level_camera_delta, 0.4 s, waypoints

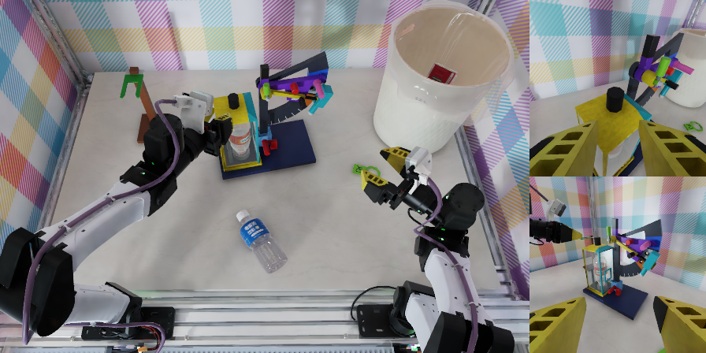R 221 706 437, -72 -4 69, 69 0 72, 62. L -109 688 554, 47 21 86, 88 -11 -46, 37. Camera 948, -1 87 50, 100 1 0

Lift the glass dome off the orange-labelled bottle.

R500500500500500500501 L501512513509511508501
